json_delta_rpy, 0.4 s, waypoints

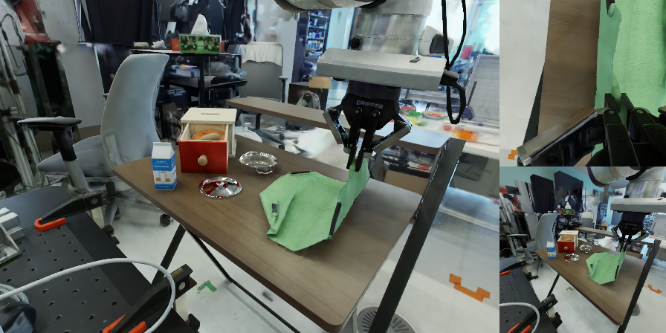R 664 -178 129, 5 4 -100, -24 97 3, 9. Camera 237 -343 302, 66 63 -41, 71 -71 4

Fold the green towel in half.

{"arm": {"position": {"x": -7.6, "y": 3.1, "z": 5.4}, "rotation": {"roll": -0.8, "pitch": -0.9, "yaw": -0.9}, "grip": 0.00}}
